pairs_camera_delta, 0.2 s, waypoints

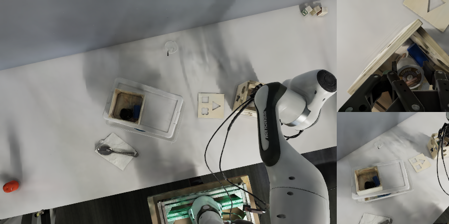R 396 -42 843, -11 13 99, -53 -85 5, 47. Camera 963, -1 -4 -100

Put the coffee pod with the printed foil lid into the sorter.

position x=-3 y=-2 z=+11 rotation rx=+0.2 ry=-0.5 rz=+0.1 grip=-40
